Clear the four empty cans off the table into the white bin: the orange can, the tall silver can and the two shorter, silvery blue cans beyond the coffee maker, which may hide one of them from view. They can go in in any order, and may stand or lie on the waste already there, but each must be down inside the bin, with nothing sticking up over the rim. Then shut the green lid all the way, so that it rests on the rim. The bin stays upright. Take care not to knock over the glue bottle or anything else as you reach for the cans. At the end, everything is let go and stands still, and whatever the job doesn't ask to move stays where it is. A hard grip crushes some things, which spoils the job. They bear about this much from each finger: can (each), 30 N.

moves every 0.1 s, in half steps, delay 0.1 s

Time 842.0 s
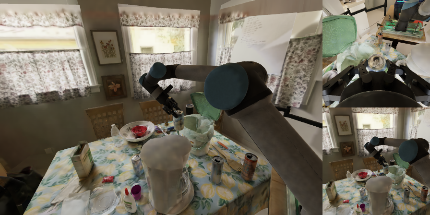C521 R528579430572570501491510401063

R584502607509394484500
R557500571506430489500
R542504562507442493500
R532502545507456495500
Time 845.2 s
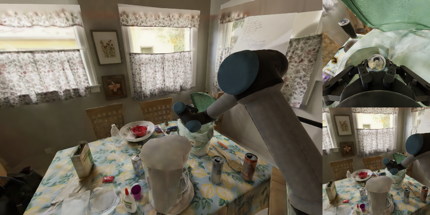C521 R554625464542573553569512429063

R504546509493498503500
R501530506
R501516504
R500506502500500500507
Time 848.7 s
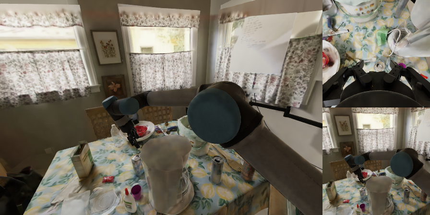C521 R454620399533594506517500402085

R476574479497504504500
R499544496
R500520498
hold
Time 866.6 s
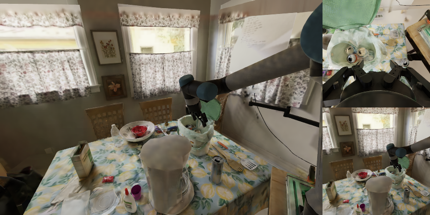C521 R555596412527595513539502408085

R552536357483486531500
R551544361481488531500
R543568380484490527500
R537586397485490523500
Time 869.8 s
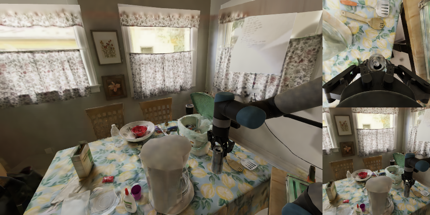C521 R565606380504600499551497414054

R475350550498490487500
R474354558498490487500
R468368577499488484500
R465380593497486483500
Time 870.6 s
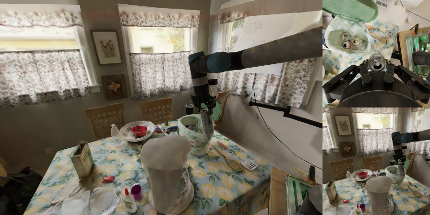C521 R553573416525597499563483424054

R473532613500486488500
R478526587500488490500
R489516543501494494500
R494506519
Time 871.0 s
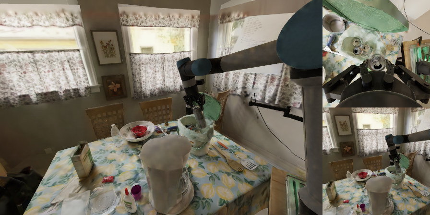C521 R550577430531595501567479428054

hold
hold
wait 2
R498526502497496505500
R499554504494494511500
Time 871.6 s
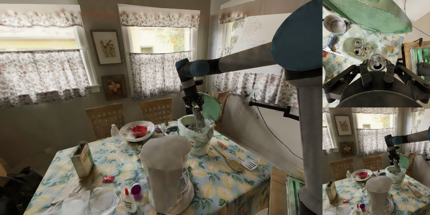C521 R550578430530595502567480428054

R503580505493492515500
R507586506493492515500
R509590504493492513500
R511592504495494513500
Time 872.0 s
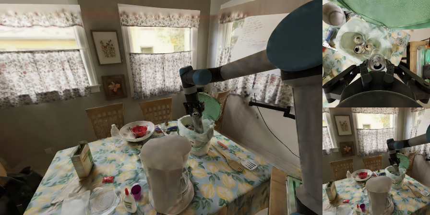C521 R550592431521598499572484433054

R509592504498496512500
R509592504498496512500
R507592504498498512500
R508592502498500510500
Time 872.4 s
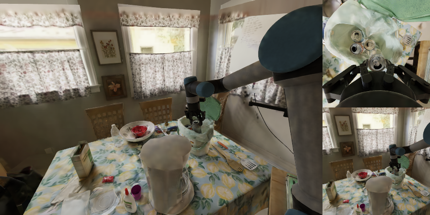C521 R552610433513599499575489435054

R504576501500500508500
R504560499501500506500
R504546499
R504544499499502504500
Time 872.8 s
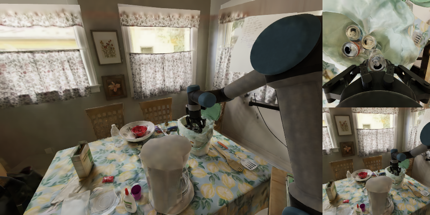C521 R552620433509600499576493435054

R502530500
R502516498
R502506498498500500507
R502504498500500500507
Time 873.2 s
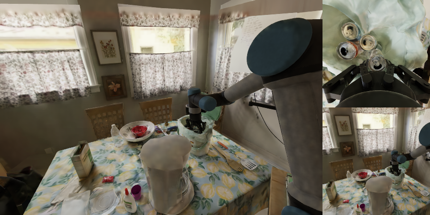C521 R552622433508600499575493435057

R502504498500500500506
R502504498
hold
hold
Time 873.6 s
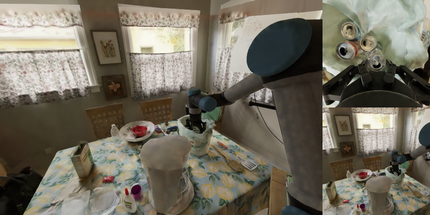C521 R552623433508600499575493435061

hold
R500466498499500496500
R500434498497500493500
R495382497498498487524
R491358496501498484524
R480338496503482484524
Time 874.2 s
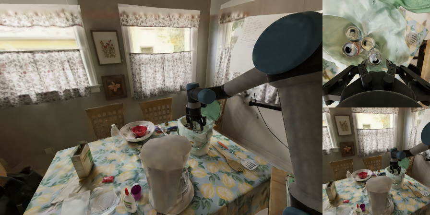C521 R551603432517599498576486436078

R476338499505468487512
R482338511504448493500
R492338521503440496500
R513342537496428501500
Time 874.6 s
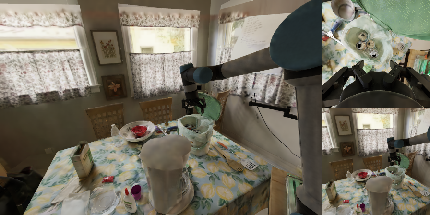C521 R549578433521598504589482458085

R525346548493422503500
R547364569489412502500
R559378581487408502500
R570420588486412499500
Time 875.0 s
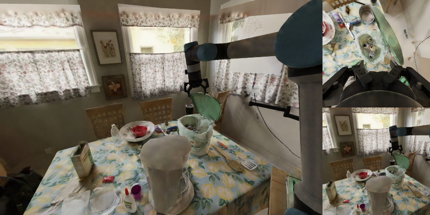C521 R558551446516598508597483518085

R572454586486422499500
R555508560492450498500
R535534538496472499500
R514536513498492500500
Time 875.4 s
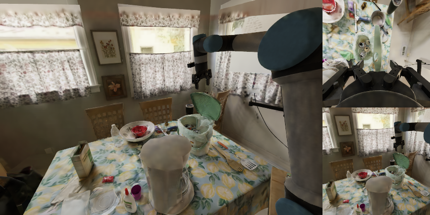C521 R566551456515599507587484546085

R507512507
hold
hold
hold
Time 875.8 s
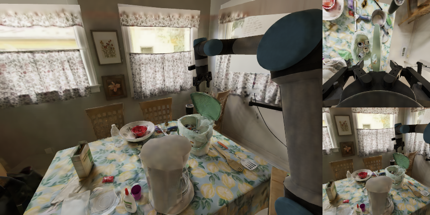C521 R567553457515599507587484547085

hold
R502528502
R505556505
R502576502503498496500
R494574499505498495500
R467560483509500484500
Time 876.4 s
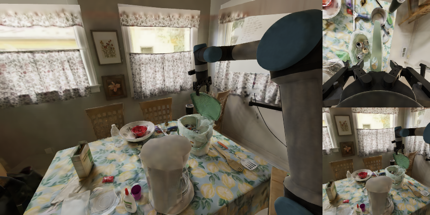C521 R567566457517598509586481548085

R445542468511502474500
R431538459515502466500
R433546460515500464500
R434558462517500465500
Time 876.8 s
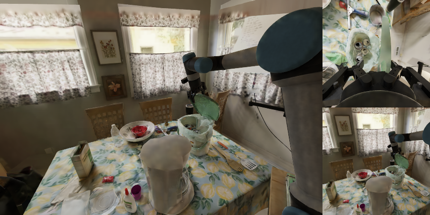C521 R557572452534593516581463545085

R438562463515502464500
R446570466517502465500
R449574469515502464500
R456582475518502463500
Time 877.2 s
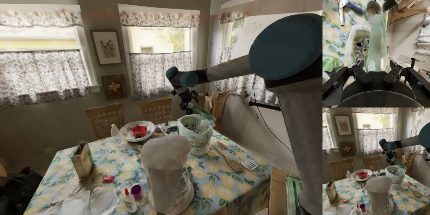C521 R547584446554580525571441539085

R462584478518502463500
R469586479518502463500
R473586482517502465500
R478574485514502470500
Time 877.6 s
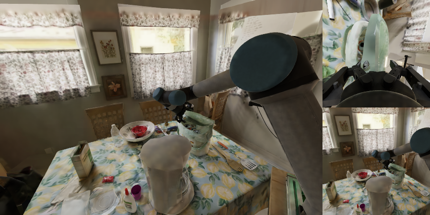C521 R540601442573561533553421529085

R482558488511502476500
R484544491508502479500
R485540493510502482500
R485536495509500484500
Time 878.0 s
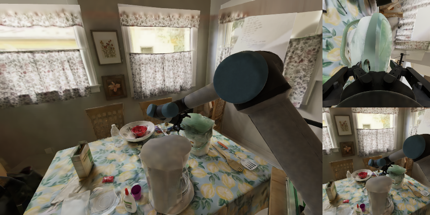C521 R538608441580550534543413524085

R485534495509500484500
R489520496506500489500
R495508497
hold
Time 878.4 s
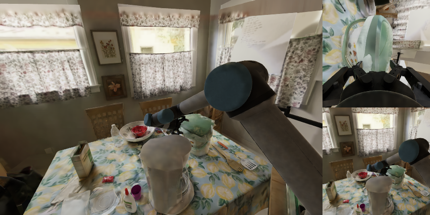C521 R537613440583542536537409520085

hold
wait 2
R477488491
R458476483
R451450480
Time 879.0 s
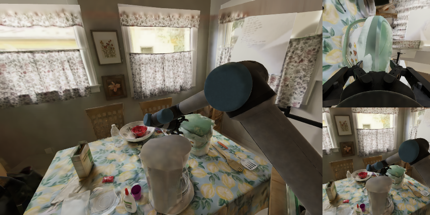C521 R532610438583542536537409520085

R459436481
R470418486
R477412491
R487420495
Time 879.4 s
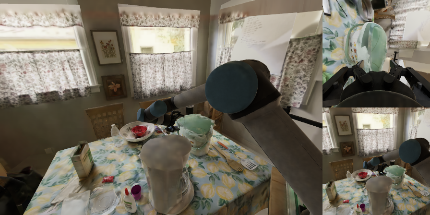C521 R528598436583542536537409521085

R489432496
R495460497
R496478499
R498494500
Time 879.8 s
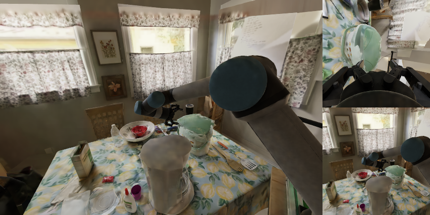C521 R526590436583542536537409520085

R498494500
R500496500
R500496500
R500496500
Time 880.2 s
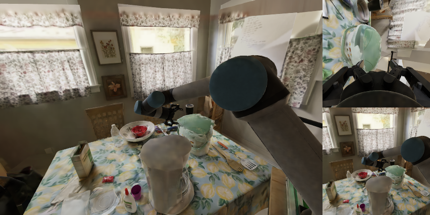C521 R526590436583542536537409520085

hold
hold
hold
hold
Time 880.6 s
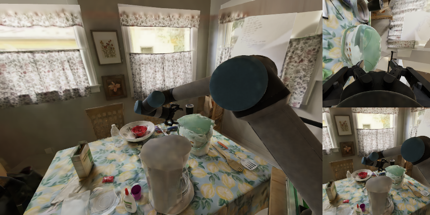C521 R526590436583542536537409520085

hold
hold
hold
hold
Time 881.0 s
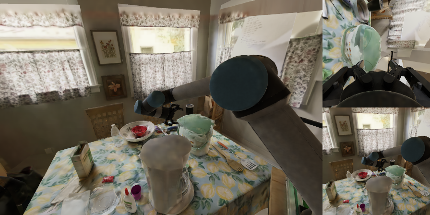C521 R526590436583542536537409520085

done
